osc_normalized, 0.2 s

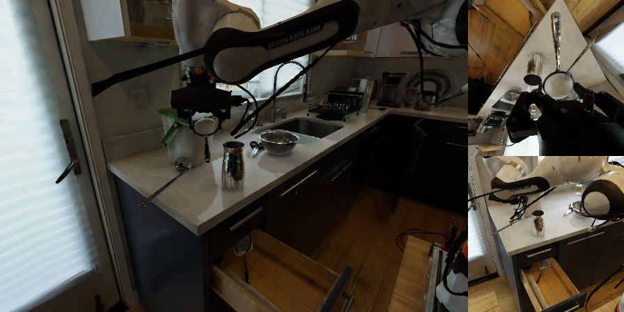R 681 214 240, 33 -35 -88, 74 67 0, 78. Camera 167 664 419, 62 -69 -37, -74 -67 1

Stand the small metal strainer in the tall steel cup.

[0.016, -0.087, 0.092, -0.174, -0.107, -0.078, 0.11]
